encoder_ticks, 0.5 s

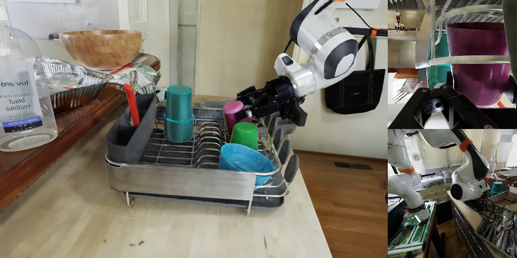R joints -14 7 -3 -143 111 127 -151, 569 -19 139, 74 55 -39, -60 80 0, 60. Camera 422 630 405, 33 -83 -44, -92 -39 4
1889,2127,2009,420,3309,3491,333,60

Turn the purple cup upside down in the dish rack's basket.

1893,2158,2013,440,3318,3503,329,74
